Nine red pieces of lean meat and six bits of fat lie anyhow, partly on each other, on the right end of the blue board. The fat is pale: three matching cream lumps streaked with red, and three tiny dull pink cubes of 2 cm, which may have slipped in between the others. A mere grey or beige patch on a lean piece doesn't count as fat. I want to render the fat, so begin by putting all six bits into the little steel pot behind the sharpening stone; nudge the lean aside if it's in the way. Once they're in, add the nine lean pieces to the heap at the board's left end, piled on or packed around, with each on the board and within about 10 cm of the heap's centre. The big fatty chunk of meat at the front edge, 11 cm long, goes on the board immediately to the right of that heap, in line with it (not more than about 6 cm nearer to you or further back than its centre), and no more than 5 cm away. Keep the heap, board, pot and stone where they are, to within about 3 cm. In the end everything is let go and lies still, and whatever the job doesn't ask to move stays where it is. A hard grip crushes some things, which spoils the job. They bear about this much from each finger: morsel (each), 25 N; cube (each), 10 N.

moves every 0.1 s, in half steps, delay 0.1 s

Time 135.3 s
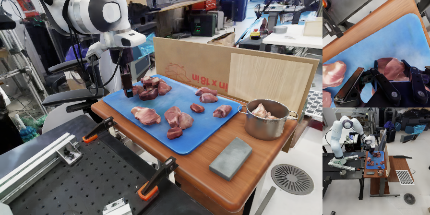C532 R462582407498600498477502597056e432433334

R503522511505500494490
R503520511505498494490
R503516511504498496490
R502510510504498496490
R503506511504498496490
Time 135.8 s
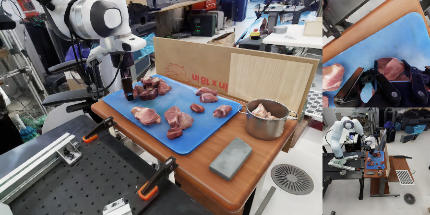C532 R462585407498600498478502597056e433435336

R502504510504498496490
R502502510504498496490
R503502508504498496490
R502502507
R499502504
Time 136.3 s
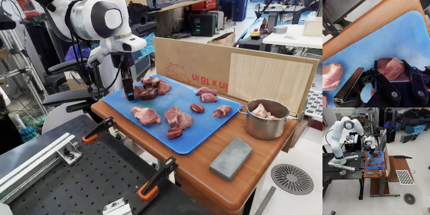C532 R463585408499600499477501597056e433435336

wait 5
R501500496
hold
hold
hold
hold
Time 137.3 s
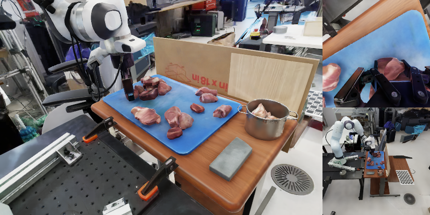C532 R462586408500600499477500597056e433435336

hold
hold
hold
R497496500500500500514
R500496500500500500512
R500464500500500500512
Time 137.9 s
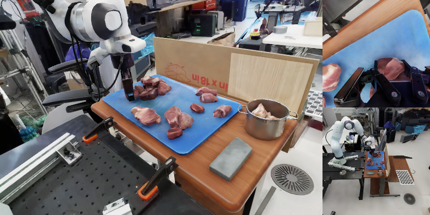C532 R462586408500600499477500597058e433435336

R500430500500500500507
R506406497500488500500
R509394487497478500500
R526402478496468502500
R541416470496464502500
